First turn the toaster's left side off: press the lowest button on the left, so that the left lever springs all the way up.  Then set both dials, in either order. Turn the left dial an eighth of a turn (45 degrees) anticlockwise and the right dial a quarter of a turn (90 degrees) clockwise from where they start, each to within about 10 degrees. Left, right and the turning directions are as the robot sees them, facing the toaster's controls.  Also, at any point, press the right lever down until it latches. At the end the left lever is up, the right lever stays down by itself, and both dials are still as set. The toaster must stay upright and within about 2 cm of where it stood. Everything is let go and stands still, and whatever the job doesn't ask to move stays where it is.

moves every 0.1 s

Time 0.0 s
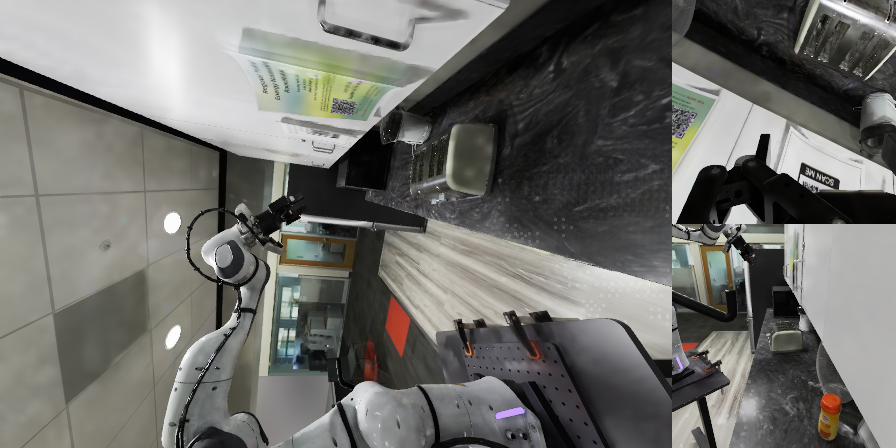C508 R378501356537581546408524531087e349475209

R497509502498497496460
R494519504495493492460
R491530506492488487460
R490537509490485483460
R490540510489483481460
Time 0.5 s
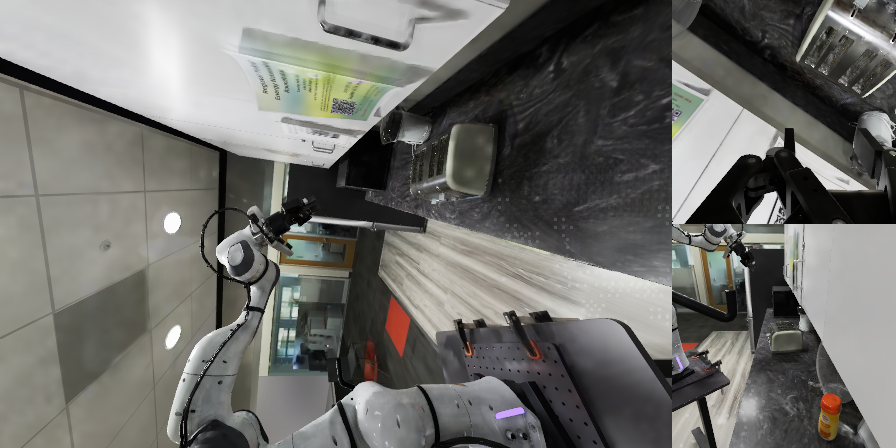C508 R375511358541580543409536520047e348475210

R490541510489482480460
R489540510489481480460
R489540509489481479468
R489539509489481479479
R489539509489481480489
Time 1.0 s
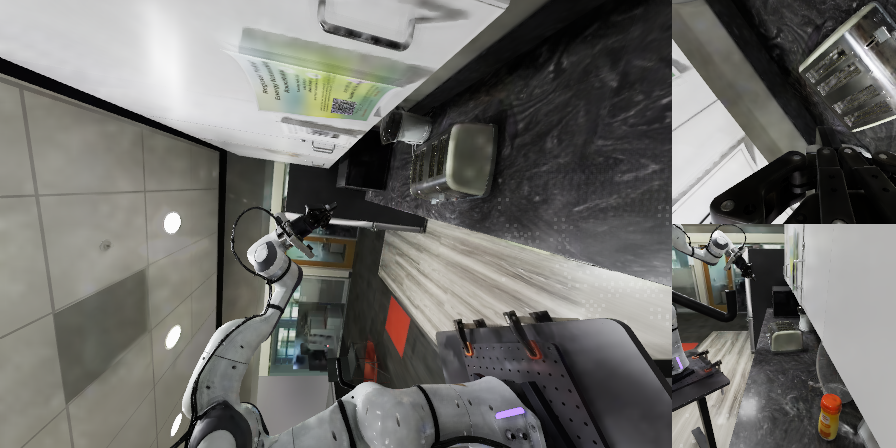C508 R371526361550576541417556497000e348475214

R489539509489481480500
R490539510489481480500
R489539510489481480500
R489539510488481480500
R488539511488481480500
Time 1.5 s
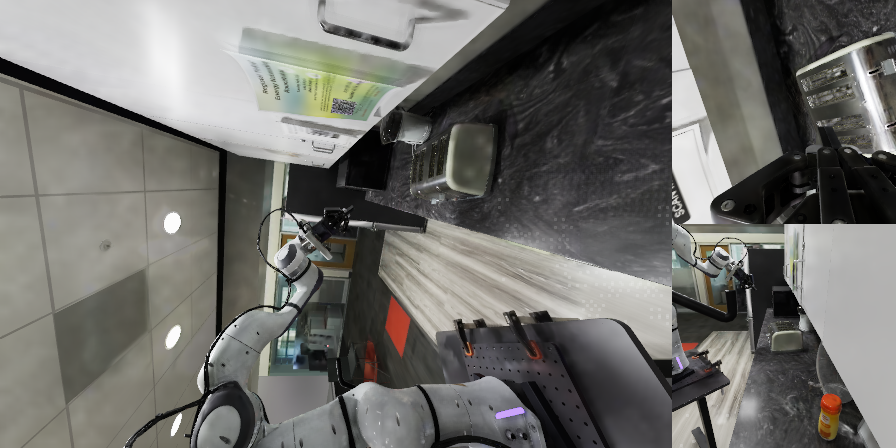C508 R366544364559569542439572468000e346474221

R488539511488481480500
R488539512488481481500
R487539512488481481500
R487539512489482481500
R487539512489482481500
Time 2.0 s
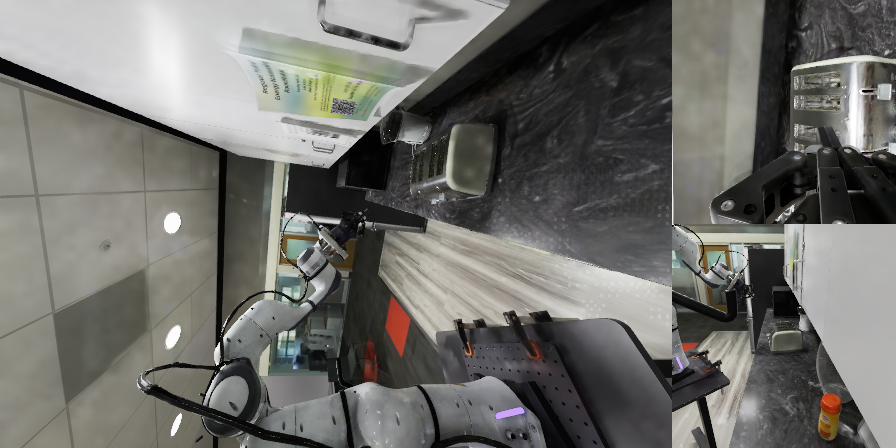C508 R361560367565561546466577446000e346475231

R486539513488481481500
R487539513488482480500
R487539513488482480500
R487539512488482480500
R488538512488483480500
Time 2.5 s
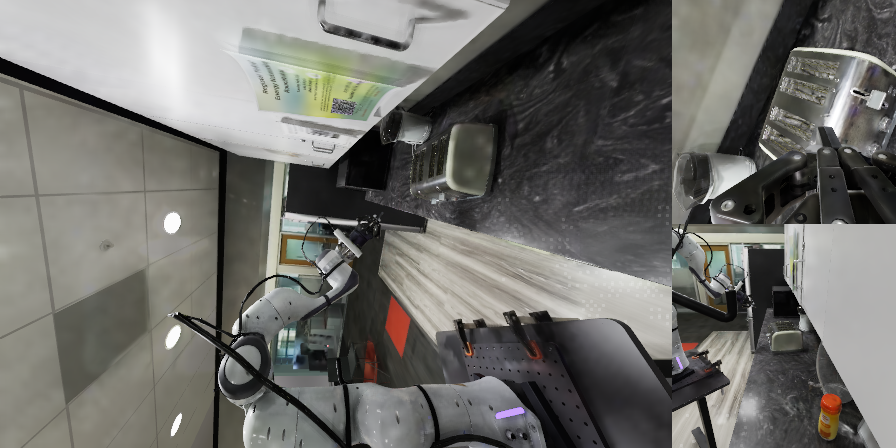C508 R356577371567553552497572430000e345477243

R488537512488483479500
R488537512489483479500
R487537513489483479500
R486537514489483479500
R486537515489483479500
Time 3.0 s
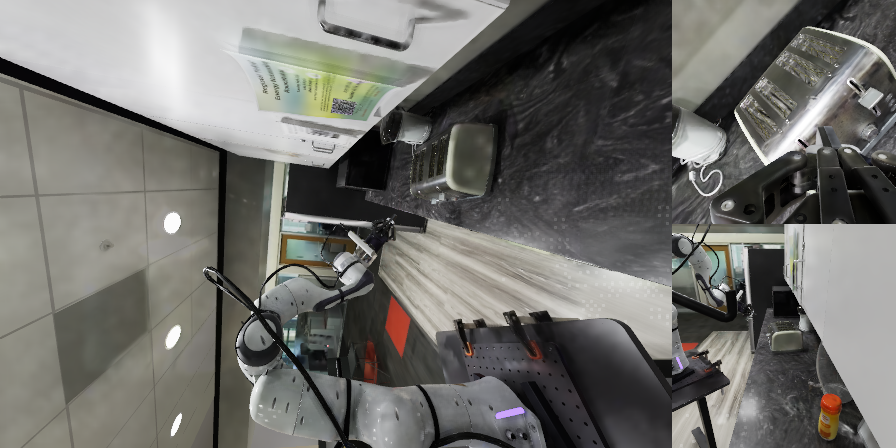C508 R351593373567546559529557423000e343482255

R485537517489483479500
R485537518489483479500
R484538519489483479500
R484538520489483479500
R485539520489483479500
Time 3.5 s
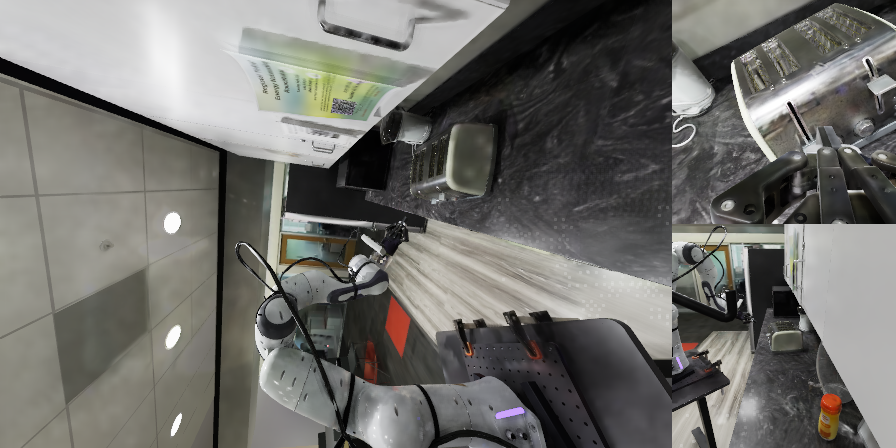C508 R346608375563540566557535425000e341489268

R486539521490483480500
R488540521490483480500
R490540521490483480500
R492541522490484481500
R493542522491485482500
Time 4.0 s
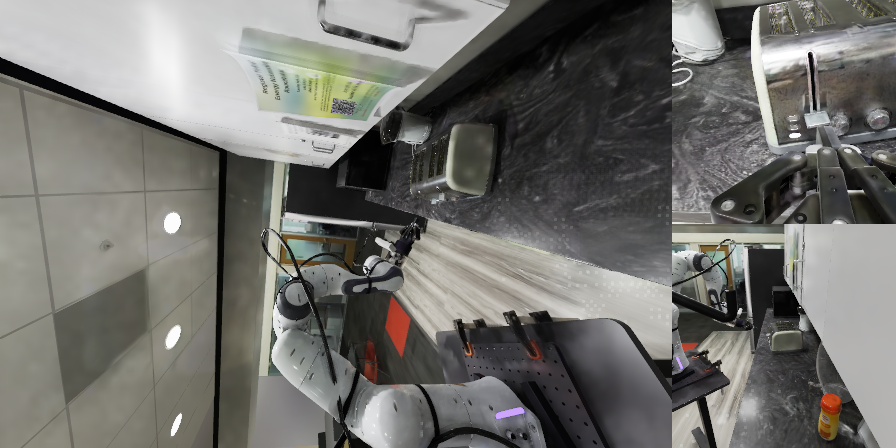C508 R342625379557537573576509436000e339499279

R496542523495489487500
R498540522498494491500
R499535521500497495500
R498529520500498496500
R498522519501498497500
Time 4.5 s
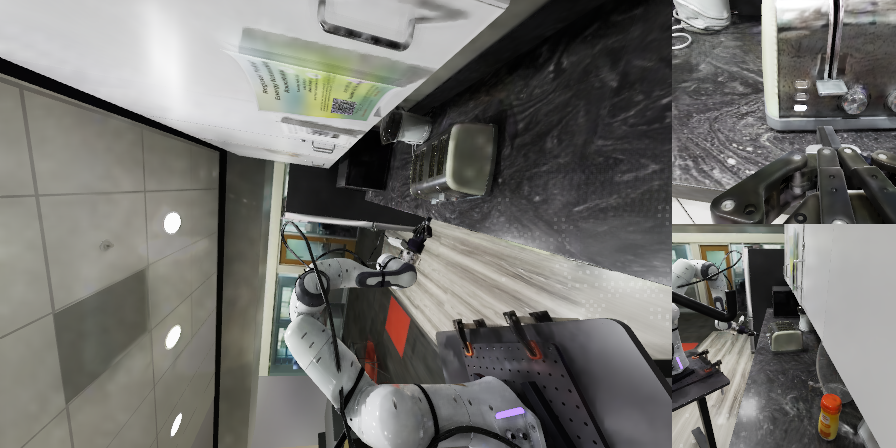C508 R343638383555536575580500440000e337509287

R499517517502498498500
R500513515502498498500
R500510513
R500508512
R500507512
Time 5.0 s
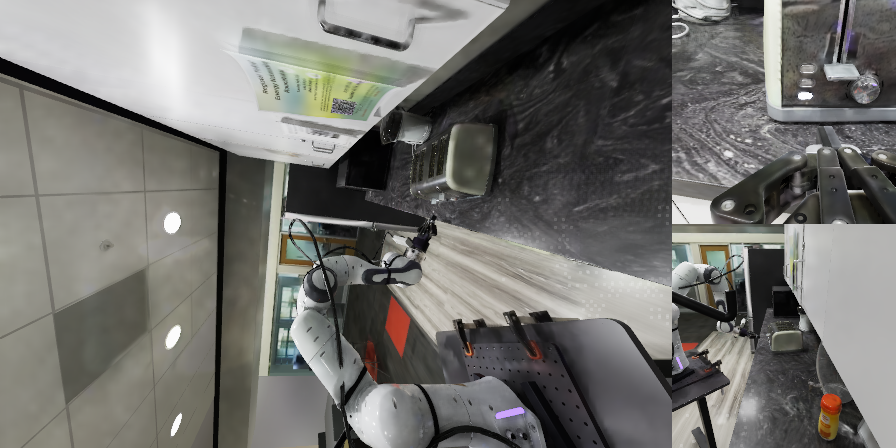C508 R343645385555536575581499441000e336515291

R500507512
R500507511
R499505510
R499502509
R498499508
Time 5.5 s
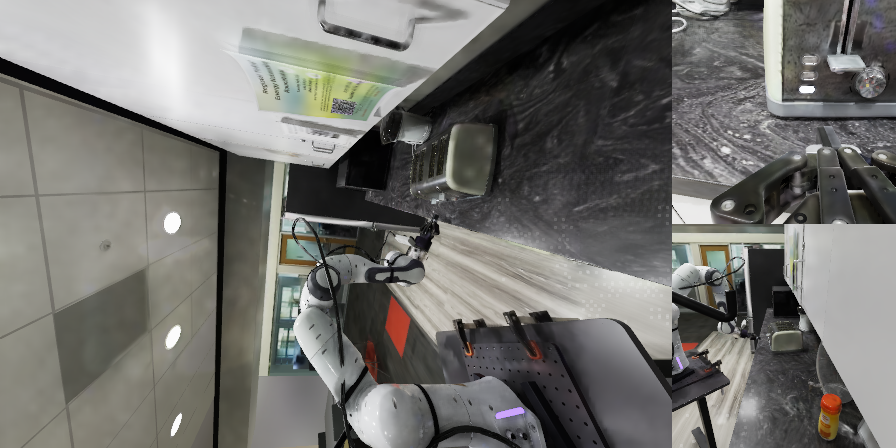C508 R344648386556536575581499441000e336517292

R498498508
R498497508
R498498506
R499499504
hold
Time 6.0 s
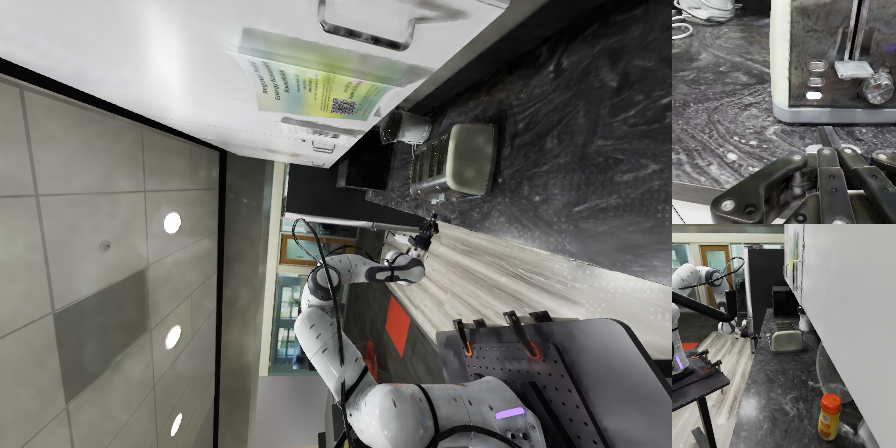C508 R343647388555534576581499442000e336518293

hold
hold
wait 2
R503501504
R506502508
R510504514
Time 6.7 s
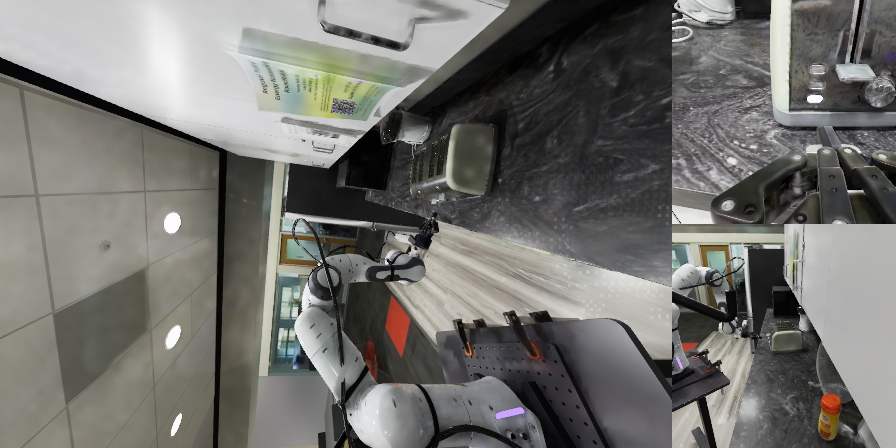C508 R344647389555533577581500442000e336518293

R512507518
R512508518
R511509517
R509508514497500502500
R507507512497500502500
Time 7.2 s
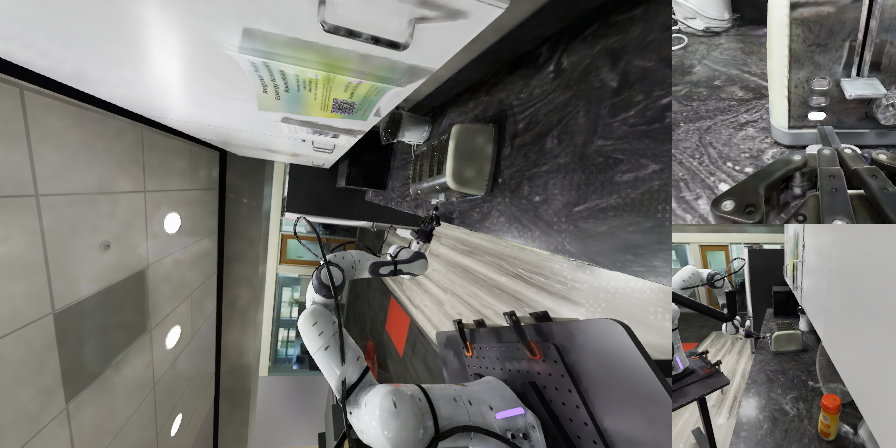C508 R348647395556531577581501441000e337521295

R505506510497500501500
R505506509496500501500
R505506509496499501500
R506506509496499501500
R505505507496499500500
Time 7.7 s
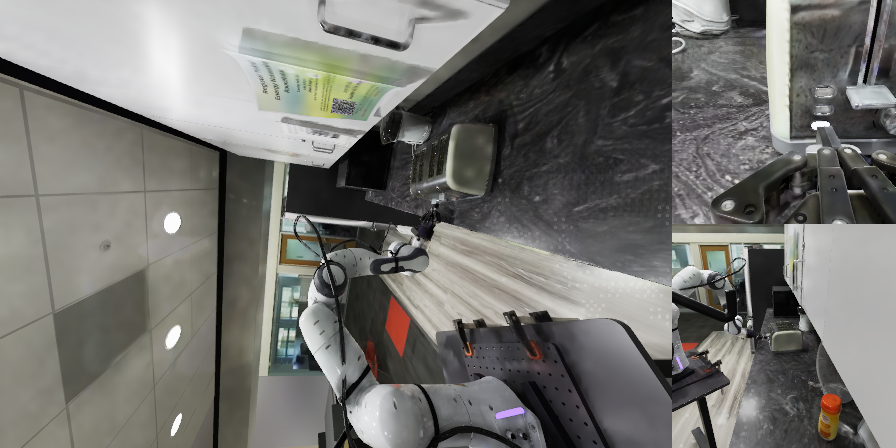C508 R350648398556531577581502441000e338523295

R503505504496499500500
R501505502496499500500
R500505501495499500500
R500505501496499500500
R500505501496499500500
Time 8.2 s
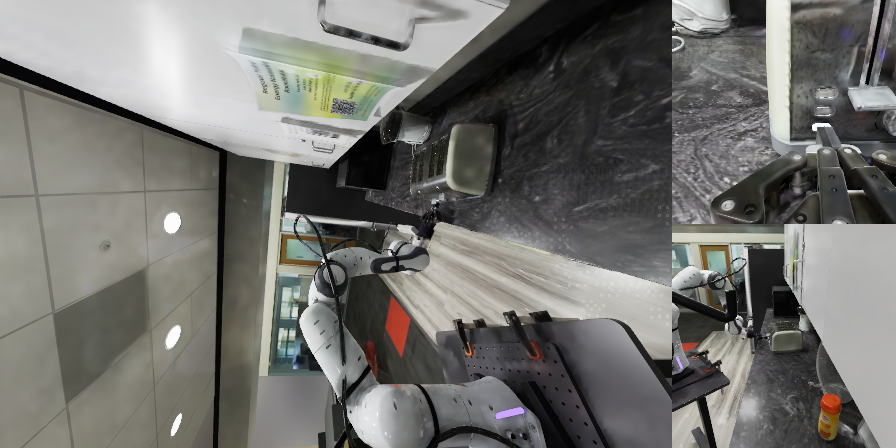C508 R351648399555532577581501441000e338523296

R501504501496500500500
R501503501
hold
hold
R499501498
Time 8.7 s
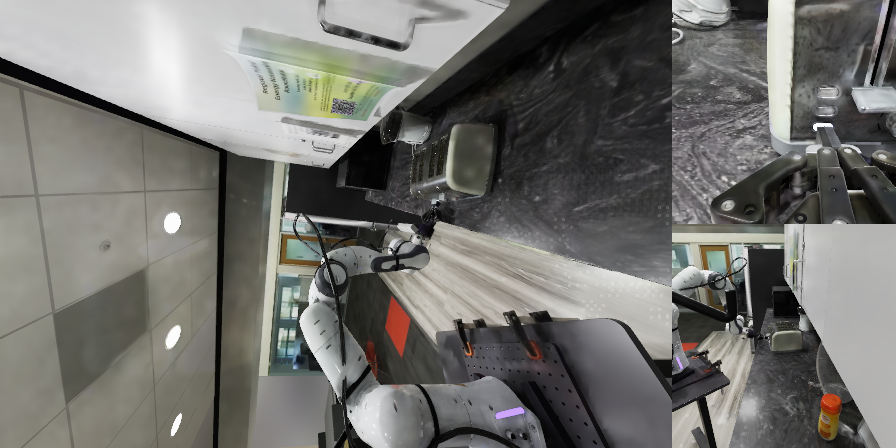C508 R351649400555534576581499442000e339523296

R499500498
hold
hold
R502499499
R502499499
hold
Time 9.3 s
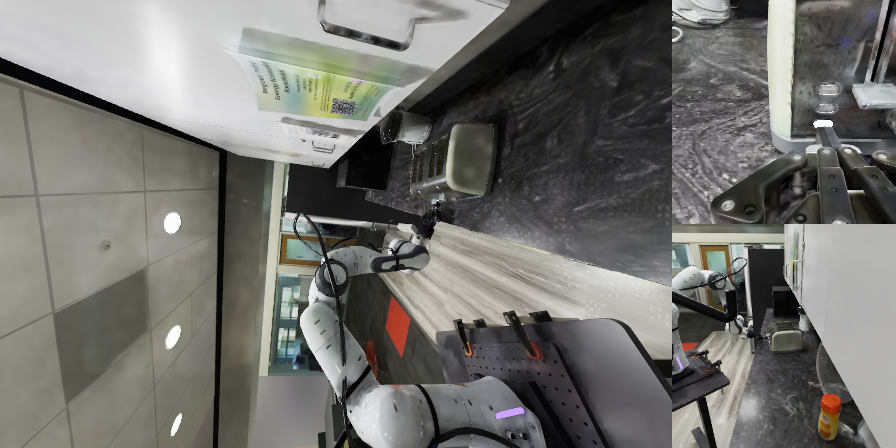C508 R351649399555535576581499441000e339523296

hold
R502499502
R503498504
R504498505
R505499506
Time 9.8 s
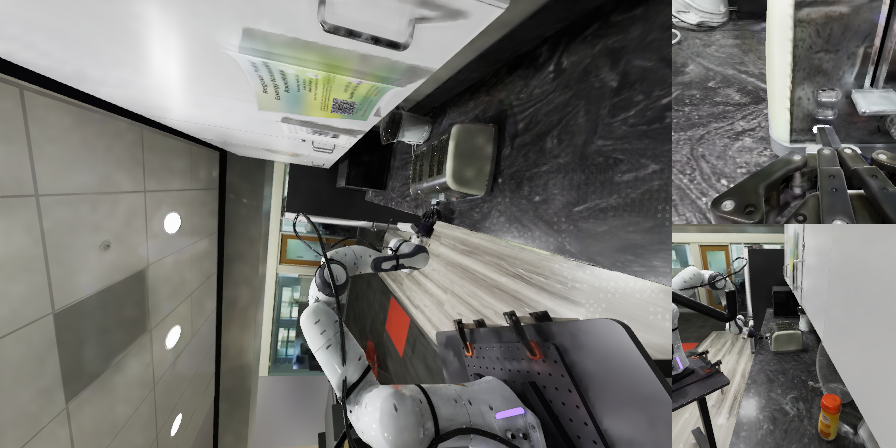C508 R352648400556534576581499441000e339523296

R505500507
R505500508
R506500509
R507500511
R509499513
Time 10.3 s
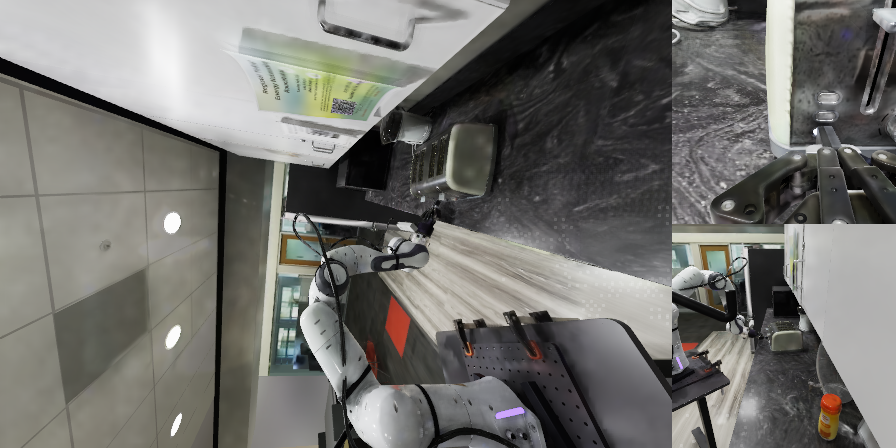C508 R352648401556535576581499441000e340523296

R500500500
hold
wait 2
R498499495
R496499490
R497497478501500500540
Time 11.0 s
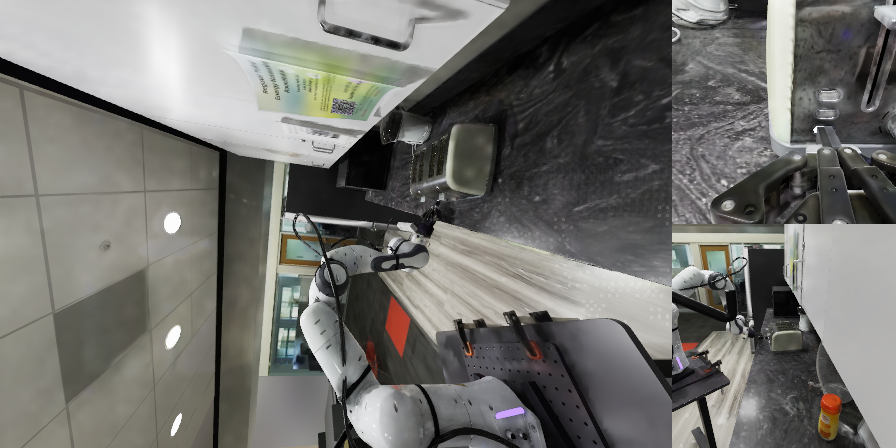C508 R351649400555535575581499441002e340523296

R498494466501499500540
R510488460502500500540
R519482460503500500536
R520479468503499501526
R523479477504499501517
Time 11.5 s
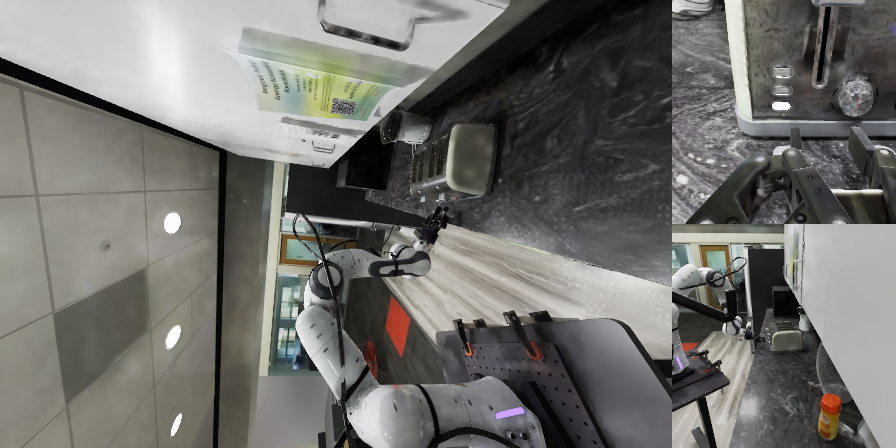C508 R356649390557536574580497440046e340519294

R521481485504498501507
R517485490504497501500
R513488497503497501500
R509491501503497502500
R506492504503497502500
